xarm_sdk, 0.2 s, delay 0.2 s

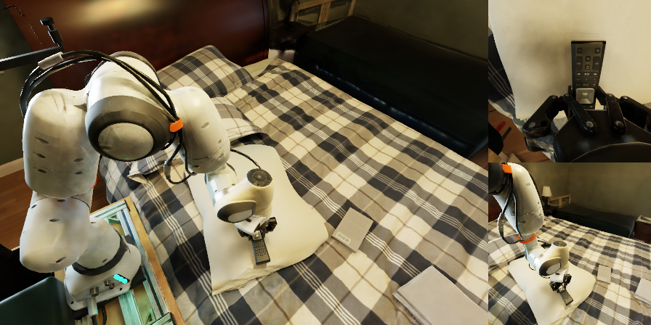R 445 -138 128, 0 -1 -100, 93 -36 1, 51. Camera 185 -454 997, 36 56 -75, 84 -55 0
arm.set_servo_cartesian([444.9, -138.4, 128.1, 179.6, 0.6, 68.6])
arm.set_gripper_position(496)

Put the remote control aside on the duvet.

arm.set_servo_cartesian([437.4, -135.9, 152.6, 180.4, 0.6, 68.8])
arm.set_gripper_position(105)
